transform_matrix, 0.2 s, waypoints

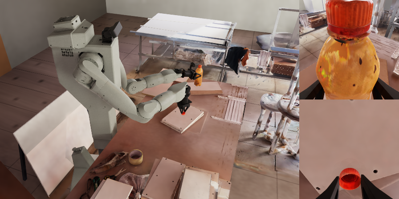R 603 95 101, 1 -1 -100, 81 59 0, 29. L 725 596 157, 88 43 -23, 44 -90 1, 61. Camera 550 -1527 1307, -10 82 -56, 99 12 0
right matrix: -0.591 0.806 0.007 0.603 0.806 0.591 -0.010 0.095 -0.012 -0.001 -1.000 0.101; gripper: 0.029
left matrix: 0.198 0.439 0.876 0.725 0.109 -0.898 0.426 0.596 0.974 0.011 -0.225 0.157; gripper: 0.061

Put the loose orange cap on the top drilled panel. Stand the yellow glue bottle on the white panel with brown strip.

right matrix: -0.634 0.774 0.003 0.627 0.774 0.634 -0.004 0.125 -0.005 0.000 -1.000 0.097; gripper: 0.022
left matrix: 0.194 0.448 0.873 0.743 0.096 -0.894 0.437 0.608 0.976 -0.001 -0.217 0.142; gripper: 0.050
